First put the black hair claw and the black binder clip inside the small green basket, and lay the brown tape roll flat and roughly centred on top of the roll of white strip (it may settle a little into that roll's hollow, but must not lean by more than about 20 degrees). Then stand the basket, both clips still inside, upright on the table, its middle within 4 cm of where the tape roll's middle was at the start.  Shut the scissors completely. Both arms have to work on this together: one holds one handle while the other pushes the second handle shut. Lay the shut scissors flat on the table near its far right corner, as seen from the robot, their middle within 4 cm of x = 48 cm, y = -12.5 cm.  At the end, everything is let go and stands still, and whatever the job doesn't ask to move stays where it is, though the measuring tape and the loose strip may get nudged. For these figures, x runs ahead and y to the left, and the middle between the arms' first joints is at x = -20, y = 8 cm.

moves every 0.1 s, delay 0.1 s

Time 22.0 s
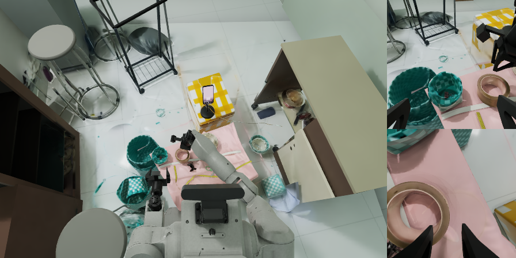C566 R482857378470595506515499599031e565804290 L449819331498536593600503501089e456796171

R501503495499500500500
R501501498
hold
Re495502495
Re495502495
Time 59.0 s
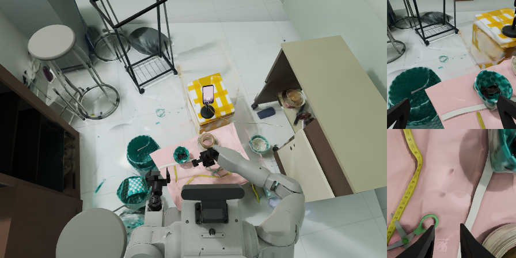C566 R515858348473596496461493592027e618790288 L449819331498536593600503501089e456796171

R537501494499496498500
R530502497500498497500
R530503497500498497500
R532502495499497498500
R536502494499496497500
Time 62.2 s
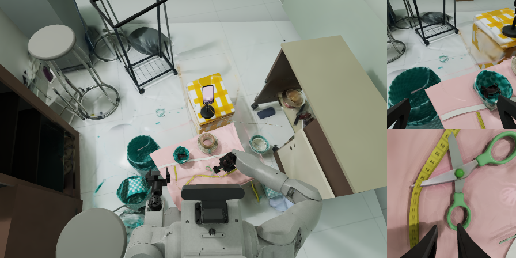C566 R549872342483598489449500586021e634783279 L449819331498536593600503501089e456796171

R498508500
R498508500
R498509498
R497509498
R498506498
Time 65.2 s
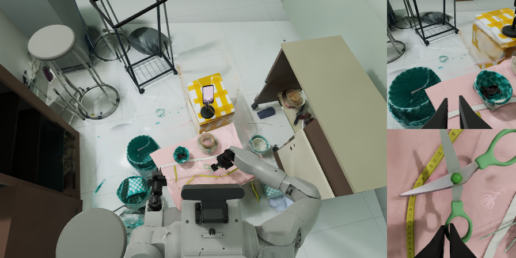C566 R544864343481597485444501583006e633782282 L449819331498536593600503501012e456796171

R492472495496490506495
R494477497497491505495
R497486499499495502495
R498489499499497502495
R498488498498496502495
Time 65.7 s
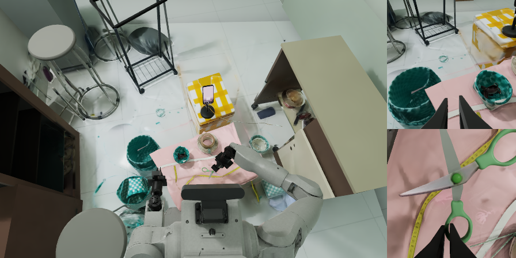C566 R540854339476594476431501573006e635779284 L449819331498536593600503501012e456796171

R498488498498495502495
R498488500499496502495
R498489500499497502495
R498490499499497502495
R499490499499497502495
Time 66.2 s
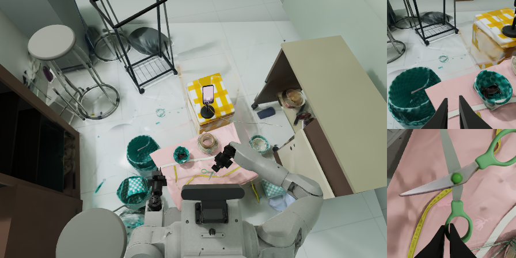C566 R539850337474592471427501568006e635779285 L449819331498536593600503501012e456796171

R499490500499497502495
R500493501
R501496502
R501497502
R501497501
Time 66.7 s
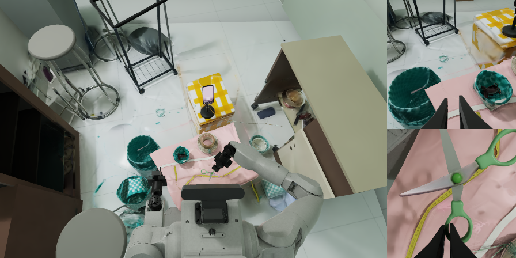C566 R538849337474591469424500566006e635778286 L449819331498536593600503501012e456796171

R501497501
R501498501
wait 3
L503501501500501500500e500501501
L512505503501505499500e501502503
L525510506502511497500e503505506
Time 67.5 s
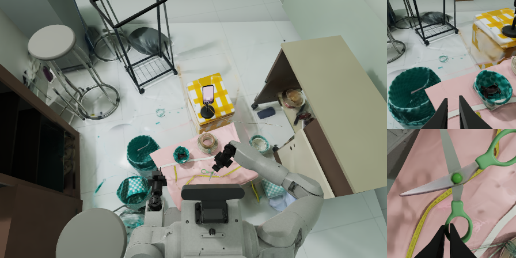C566 R538848337474591469424500565006e635778286 L450818331499535594600503500012e456796172

L538514508502516496500e504507510
L547519506502520495500e506509512
L555519504504523495500e507510514
L558521499504525495500e508510515
L561522493503527495500e508511516
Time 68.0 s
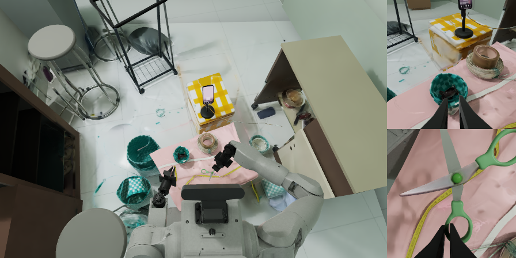C566 R538848337474591469424500566006e635778286 L473826333536529589593497464012e457799176

L559521488502527496500e508511517
L556520484502527496500e508510517
L551519480502526496500e508509516
L542518479502523497500e507508515
L534515480502519498500e507506512
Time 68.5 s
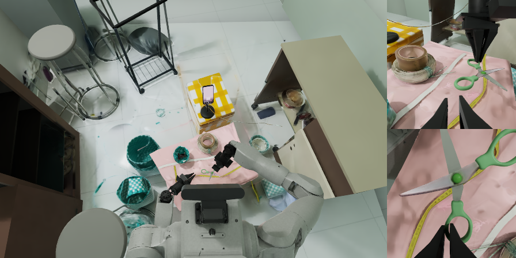C566 R538848337474591469424500566006e635778286 L503836324576522561563493423012e460804184

L524511485501514499500e505505509
L514507491500508500500e504503506
L505503498500503500500e502502504
hold
hold
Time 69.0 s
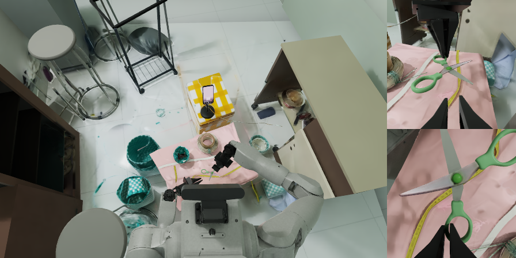C566 R538848337474591469424500565006e635778286 L512840318586521546548493413012e462806187

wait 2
L507505511500502499500
L512509521499504499500
L506506527
L499501526
L498501523e490508521
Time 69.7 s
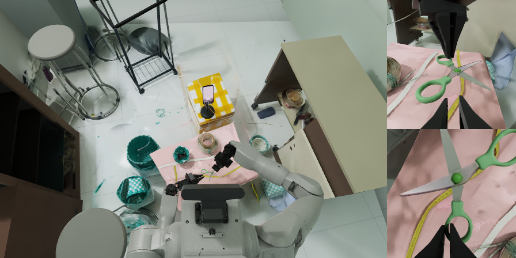C566 R538848337474591469424500565006e635778286 L515843326588520543545493411012e462810196

L501504521e490507520
L504507519
L505505521
L509504520
L513504518
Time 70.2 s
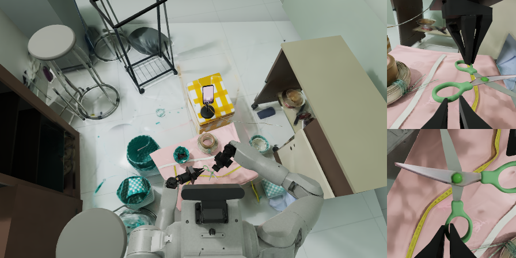C566 R538848337474591469424500565006e635778286 L516845335588520542544493411012e460813205

L515503515
L514503513e498503513
L512503510e495503510
L510503506
L505504505
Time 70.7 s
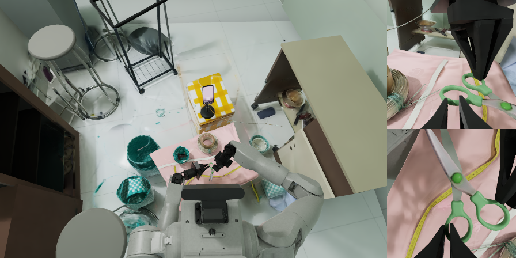C566 R538848337474591469424500565006e635778286 L524846341589519542544492411012e462815212

L503503503
L503502502
L506502502e495501503
L508502502e494501503
L507501501
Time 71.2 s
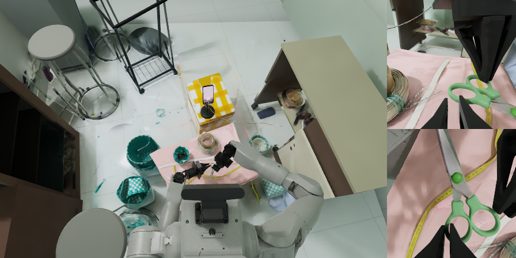C566 R539848337474592469424501565006e635778286 L526847343588519543545492411012e462815214

R498499500 L504501502
R498500500 L503501501
R498500499 L502501500
R498499499
R498499499
R498500499
hold
R498499500
R498499500
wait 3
R506501506500505499495 L494493491
R513502512500510498495 L487485483
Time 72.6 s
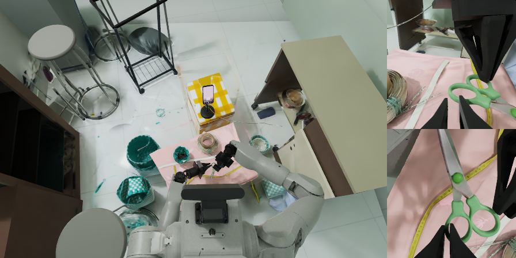C566 R540848337474592469425501566006e636777285 L527847343588520543545492411012e461815214

R521503518501513497495 L482479476
R530507519500514495495 L478481473
R534508519500514495495 L477482475
R537510520500517494495 L485489485
R538510522499519494495 L494496494
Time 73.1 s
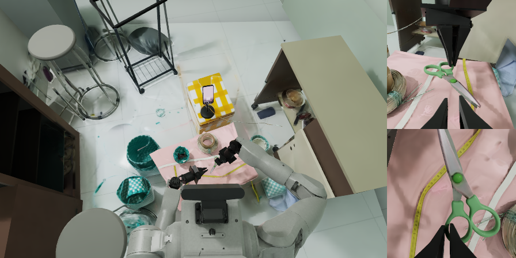C566 R545847346469592477440500580006e638776284 L520838333588520543545492411012e456813204

R529508515499512495495 L498499499
R531508517500513495495 L498499501
R534507521500517495495 L498499501
R529506515500512495495
R533508516499513494495
